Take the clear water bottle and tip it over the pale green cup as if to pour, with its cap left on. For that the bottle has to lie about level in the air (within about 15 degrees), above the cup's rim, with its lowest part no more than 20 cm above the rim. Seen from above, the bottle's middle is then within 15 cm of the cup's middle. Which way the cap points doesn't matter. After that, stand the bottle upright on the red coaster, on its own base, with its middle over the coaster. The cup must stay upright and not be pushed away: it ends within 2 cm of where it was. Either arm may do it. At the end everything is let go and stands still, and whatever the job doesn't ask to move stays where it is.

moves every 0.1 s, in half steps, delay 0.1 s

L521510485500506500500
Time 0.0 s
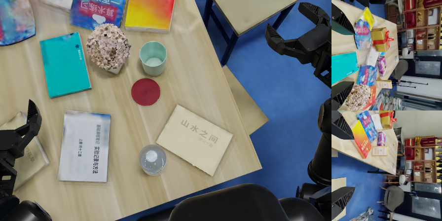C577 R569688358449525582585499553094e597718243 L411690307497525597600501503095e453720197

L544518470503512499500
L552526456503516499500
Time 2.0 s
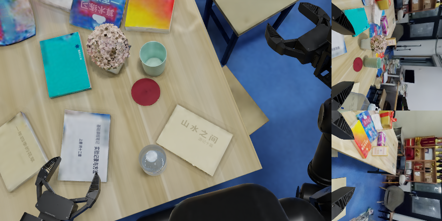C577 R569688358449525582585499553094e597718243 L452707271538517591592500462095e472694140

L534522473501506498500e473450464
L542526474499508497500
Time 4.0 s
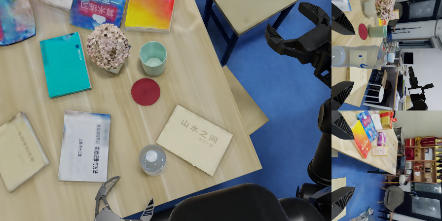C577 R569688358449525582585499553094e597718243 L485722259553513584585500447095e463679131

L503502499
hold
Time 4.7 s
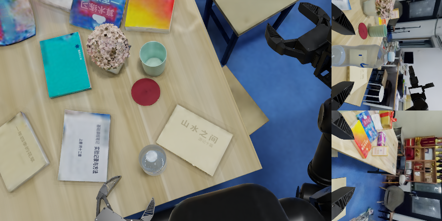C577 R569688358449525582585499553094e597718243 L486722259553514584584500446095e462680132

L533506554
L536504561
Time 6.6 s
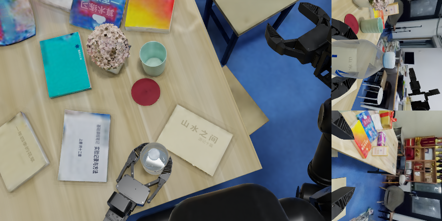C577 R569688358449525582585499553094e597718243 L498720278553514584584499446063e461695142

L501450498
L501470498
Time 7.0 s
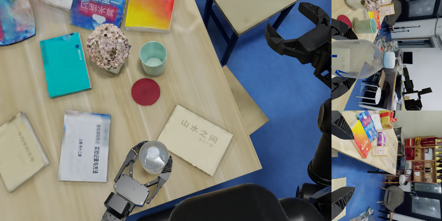C577 R569688358449525582585499553094e597718243 L498712278553514584584500446063e461694141

hold
L498490527
L496484554499500497490
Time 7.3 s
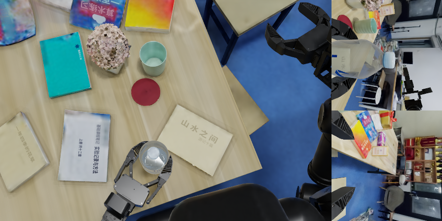C577 R569688358449525582585499553094e597718243 L498712279553514583584499446063e461695142

L500474573498500493490
L503474574497498490490
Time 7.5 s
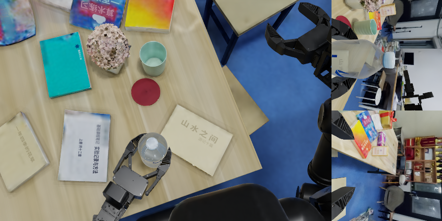C577 R569688358449525582585499553094e597718243 L497712285553515583585497447063e460700147

L507472576498498489490
L506480550499500491490e484538558
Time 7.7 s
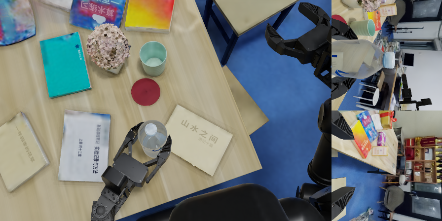C577 R569688358449525582585499553094e597718243 L498710292553515583585493447063e461707154

L508486550496500488490e485534561
L513492561489498483490
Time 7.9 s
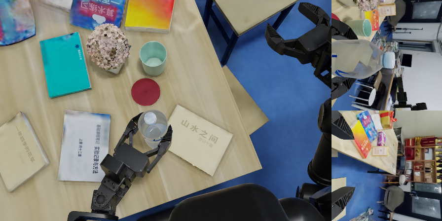C577 R569688358449525582585499553094e597718243 L498709297553514583584488448063e460711161

L515484572491496479490
L519484574490496477490e514536591
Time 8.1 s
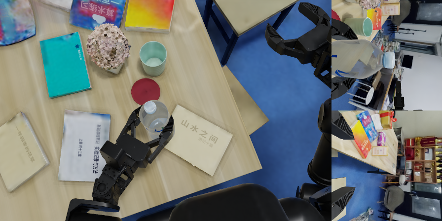C577 R569688358449525582585499553094e597718243 L500708303553514583584480449063e461715169

L519490574485496473490e511530592
L513490550490498481490
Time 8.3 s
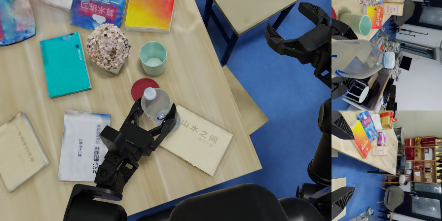C577 R569688358449525582585499553094e597718243 L502708310553514583582470452063e463718177

L514490548489498479490
L520496555483496472490e527512568
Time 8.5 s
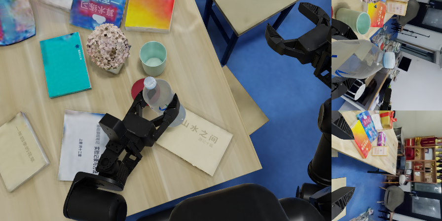C577 R569688358449525582585499553094e597718243 L503707315554513583580462454063e466720184

L517492560483494468490e526510570
L517496556482496469490
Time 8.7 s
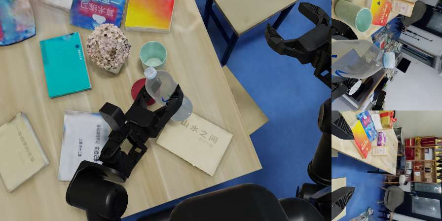C577 R569688358449525582585499553094e597718243 L506707321554513583576450458063e469722191

L517496550483494468490
L516494547483494468490
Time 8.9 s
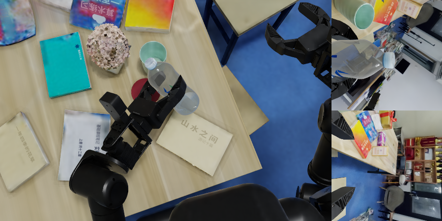C577 R569688358449525582585499553094e597718243 L508707326554512583570439463063e472722197

L516500541480496469490e479500539
L519498540480496469490e479498537
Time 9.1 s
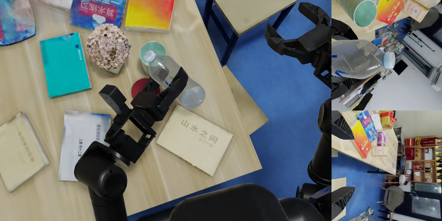C577 R569688358449525582585499553094e597718243 L509706330554512583563428470063e472722201

L517502534480496469490
L518500531480496469490
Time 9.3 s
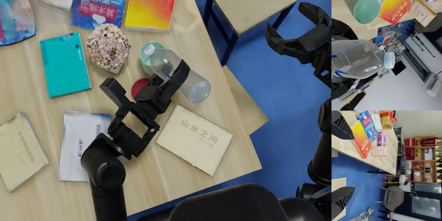C577 R569688358449525582585499553094e597718243 L511706334554512583554419476063e471722204

L517498528481496467490e492498521
L518498526483496468490e486498518
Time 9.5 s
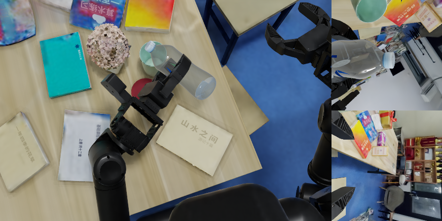C577 R569688358449525582585499553094e597718243 L513706337554511583544412483063e471722207

L512504513489498483490
L513502511489498483490
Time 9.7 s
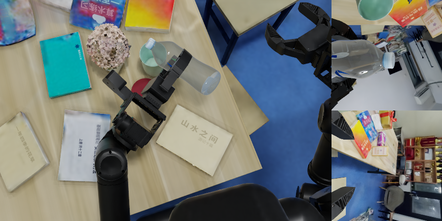C577 R569688358449525582585499553094e597718243 L514706339554511584535407489063e470721208

L511500515485496477490e498498510
L512498513488498480490e487498510
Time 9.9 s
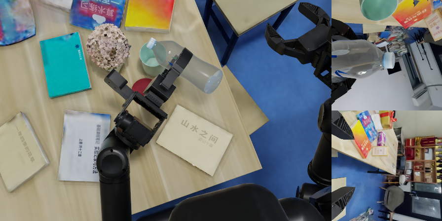C577 R569688358449525582585499553094e597718243 L515706340554511584529404494063e470721209

L512500509489498483490
L511500511486498480490
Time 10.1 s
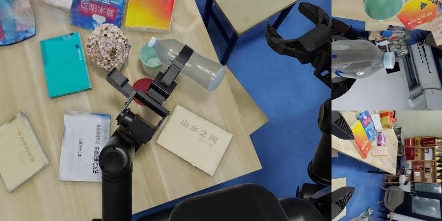C577 R569688358449525582585499553094e597718243 L516706341554511584522403498063e470721210

L512500509487498478490e495498507
L509502510488496480490e488500504
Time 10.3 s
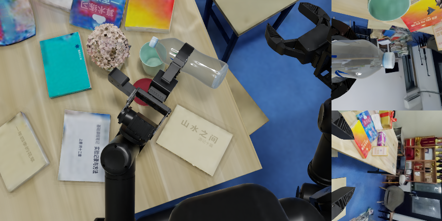C577 R569688358449525582585499553094e597718243 L517706342554510584514401503063e471721210

L512502507486498480490
L509498504492500486490
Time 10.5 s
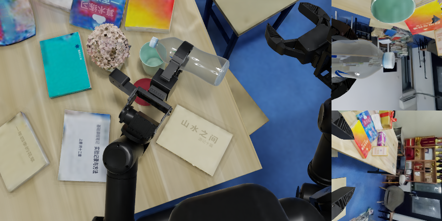C577 R569688358449525582585499553094e597718243 L518707343553510584507401508063e470721211

L501498503
hold
